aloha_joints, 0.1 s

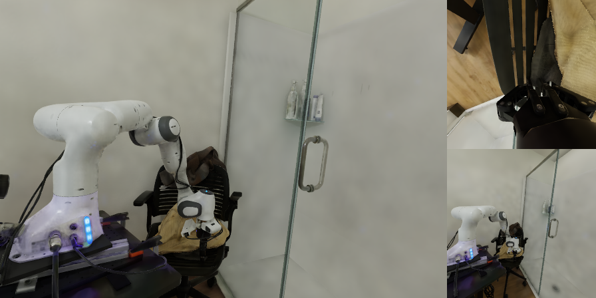R joints 23 80 -15 -90 58 163 9, 551 23 -170, 1 1 -100, 73 68 2, 23. Camera -196 -744 518, 73 67 -12, 68 -73 7
[0.396, 1.392, -0.259, -1.579, 1.015, 2.847, 0.160, 0.26]

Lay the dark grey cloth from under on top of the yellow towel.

[0.315, 1.319, -0.225, -1.705, 1.050, 2.895, 0.023, 0.00]
